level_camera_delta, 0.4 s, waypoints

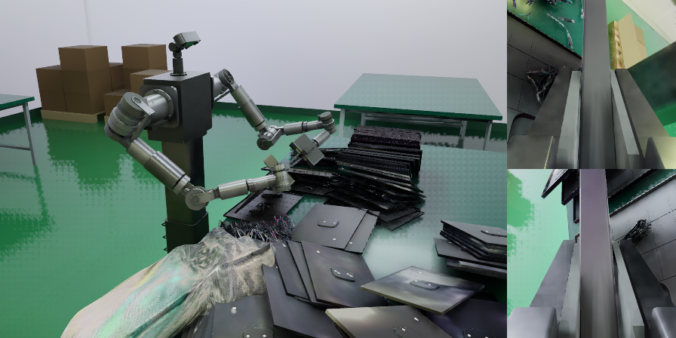R 114 696 1849, 7 42 91, 65 67 -36, 9. L 174 690 1954, -69 38 -61, -66 -67 34, 9. Camera 905, 0 34 94, 100 0 0

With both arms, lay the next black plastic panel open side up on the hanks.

R490550505515499522491 L490558502512500523491
